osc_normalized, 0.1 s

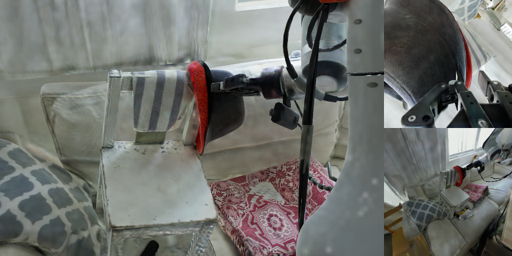R 641 -79 502, 63 71 -33, -38 65 66, 30. Camera -204 349 1153, 71 -30 -63, -39 -92 0

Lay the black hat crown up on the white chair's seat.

[0.005, 0.006, -0.003, 0.000, 0.000, 0.000, 0.32]
